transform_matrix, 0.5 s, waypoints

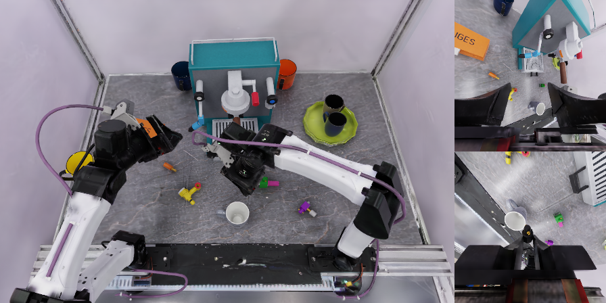R 163 -20 161, 4 28 -96, 85 -52 -11, 20. L 266 200 254, 81 -34 -47, -1 -82 58, 84. Camera -162 11 952, 49 3 -87, 1 -100 -2
right matrix: 0.526 0.849 0.044 0.163 0.809 -0.516 0.281 -0.020 0.261 -0.112 -0.959 0.161; gripper: 0.020
left matrix: 0.580 -0.010 0.815 0.266 0.465 -0.817 -0.341 0.200 0.669 0.577 -0.469 0.254; gripper: 0.084

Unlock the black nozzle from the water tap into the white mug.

right matrix: 0.491 0.856 -0.160 0.105 0.871 -0.484 0.087 -0.014 -0.003 -0.182 -0.983 0.122; gripper: 0.000
left matrix: 0.581 -0.011 0.814 0.266 0.464 -0.817 -0.343 0.200 0.668 0.577 -0.469 0.254
